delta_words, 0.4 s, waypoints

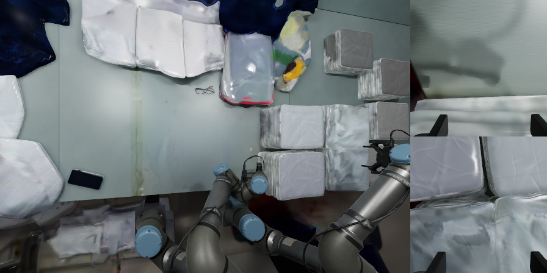R 949 693 -85, 0 100 0, 12 0 99, 87. L 578 1021 -215, 47 88 -1, 2 0 100, 88. Camera 1081, 23 97 1, 97 -23 0

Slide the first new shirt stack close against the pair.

R right 0 tipright 1 open 1 L right 4 near 1 ccw 1
